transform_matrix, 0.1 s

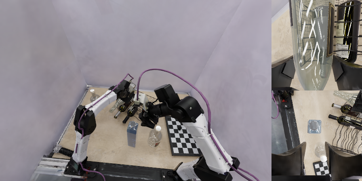R 186 -59 375, 14 71 -69, 99 -17 3, 50. L 491 101 166, 64 -8 -77, -44 -85 -28, 82. Camera -94 -27 873, 70 3 -72, 8 -100 3
right matrix: 0.093 0.985 0.142 0.186 0.686 -0.167 0.708 -0.059 0.722 0.032 -0.691 0.375; gripper: 0.050
left matrix: 0.633 -0.442 0.636 0.491 -0.517 -0.852 -0.079 0.101 0.577 -0.279 -0.768 0.166; gripper: 0.082

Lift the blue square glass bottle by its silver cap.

right matrix: 0.104 0.990 0.096 0.187 0.711 -0.142 0.689 -0.047 0.695 -0.003 -0.719 0.353
left matrix: 0.630 -0.435 0.643 0.491 -0.512 -0.856 -0.078 0.102 0.585 -0.280 -0.761 0.170; gripper: 0.041
